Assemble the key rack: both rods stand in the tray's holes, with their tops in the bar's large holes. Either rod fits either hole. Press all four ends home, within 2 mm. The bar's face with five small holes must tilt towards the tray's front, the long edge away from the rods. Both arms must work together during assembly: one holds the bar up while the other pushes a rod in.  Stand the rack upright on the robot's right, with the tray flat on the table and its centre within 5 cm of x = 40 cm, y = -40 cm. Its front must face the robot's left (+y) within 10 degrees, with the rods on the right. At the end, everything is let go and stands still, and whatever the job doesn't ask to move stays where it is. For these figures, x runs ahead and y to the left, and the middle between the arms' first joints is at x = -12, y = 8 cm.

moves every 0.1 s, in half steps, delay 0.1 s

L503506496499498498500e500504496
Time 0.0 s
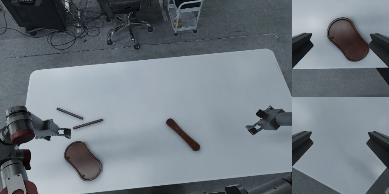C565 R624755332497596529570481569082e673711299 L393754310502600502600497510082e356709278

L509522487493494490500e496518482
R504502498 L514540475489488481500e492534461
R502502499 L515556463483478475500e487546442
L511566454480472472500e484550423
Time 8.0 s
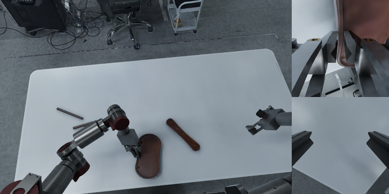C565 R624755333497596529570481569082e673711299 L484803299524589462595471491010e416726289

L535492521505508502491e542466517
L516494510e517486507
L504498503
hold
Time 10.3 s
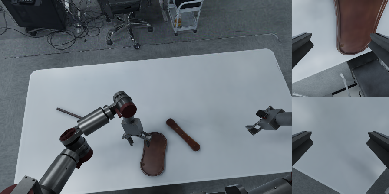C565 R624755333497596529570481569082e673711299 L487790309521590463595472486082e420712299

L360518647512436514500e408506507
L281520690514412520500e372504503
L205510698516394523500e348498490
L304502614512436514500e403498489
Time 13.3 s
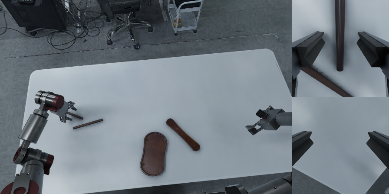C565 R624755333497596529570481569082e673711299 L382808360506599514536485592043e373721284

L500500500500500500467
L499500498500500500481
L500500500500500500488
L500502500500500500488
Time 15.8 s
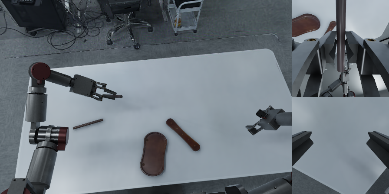C565 R624755333497596529570481569082e673711299 L459739359579561498525470592014e391708302

L515482495
hold
hold
hold
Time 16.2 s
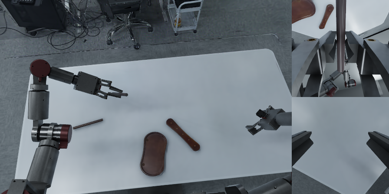C565 R624755333497596529570481569082e672712300 L465733358583556496526468591014e394706304

hold
R489506501499500503500e495506503
R456522506497502508500e475522512
R416542510493504512500e448540526
R376558510488504517500e421554534
R343566503489504519500e399562534
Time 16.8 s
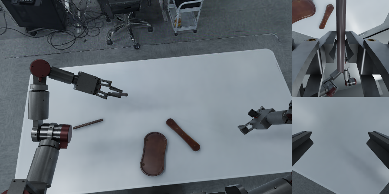C565 R613761334493596526573487568082e665717302 L465733358583556496526468591014e394707304

R326570494490502516500e382562531
R318566483491498513500e372556525
R320558473495496512500e370546517
R335550468499494507500e377536507
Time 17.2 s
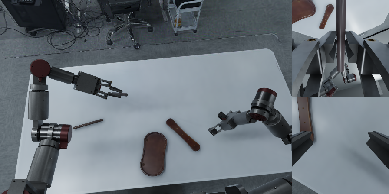C565 R574777332482597519575501566082e640729308 L465733358583556496526468591014e394707304

R358538465504494503500e390524503
R389524470505494502500e415514499
R432512480504494503500e450508498
R473504491e481504498
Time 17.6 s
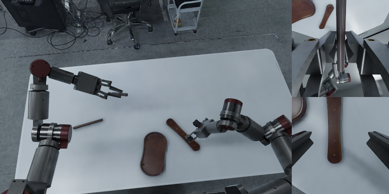C565 R552783326480596521572500569082e623733308 L465733358583556496526468591014e394707304

R492500497
hold
hold
hold
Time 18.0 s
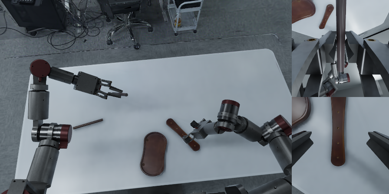C565 R551783326480596521572500569082e622734307 L465733358583556496526468591014e394707304

hold
R499514498e504508489
R496554493498502501500e517530463
R500598482e530550430
R513622471e540558409
R523616466499498498500e540548409
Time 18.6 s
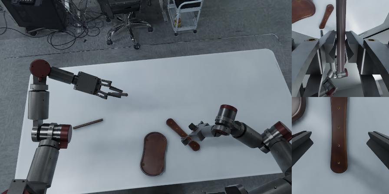C565 R551796326479595521573501568082e625739300 L465733358583556496526468591014e394707304

R523580471e528530435
R514536482e512512470
R505510496
hold
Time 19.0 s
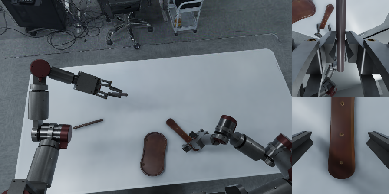C565 R554809321479596520572501569082e630745288 L465733358583556496526468591014e394707304

hold
hold
R502498504499502498478
R504496507499502498478
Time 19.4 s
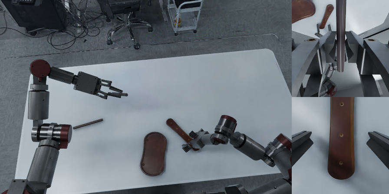C565 R554809321480596520572501569079e630745288 L465733358583556496526468591014e394707304

R503496505500500500460
R501498502500500500460
R501500502500500500460
R500500500500500500462
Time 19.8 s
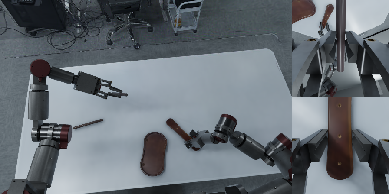C565 R554809322480596520573500569040e630745289 L465733358583556496526468591014e394707304

R500500500500500500462
R500500500500500500462
R500474500
R500446500
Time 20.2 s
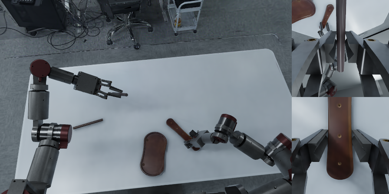C565 R554808322481596520573500569039e629745290 L465733358583556496526468591014e394707304

R499428503
R497422504
R496452502
R496484502
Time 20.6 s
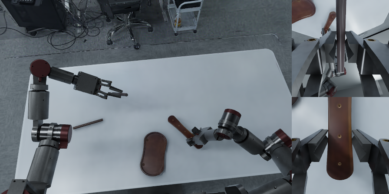C565 R555794323481596521573500568039e626742294 L465733358583556496526468591014e394707304

hold
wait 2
R496498500e500500500
R488496503504494503490e497500499
R477492507504488505490e497500499
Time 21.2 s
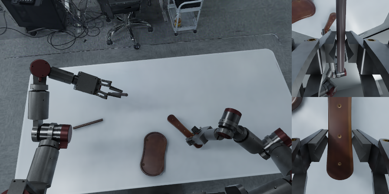C565 R554793323480596521572500570039e624742295 L465733358583556496526468591014e394707304

R465488510507484505490e492500502
R455484513510478506490e490498503
R445478516512472510490e490498503
R438472519514470511490e488498503
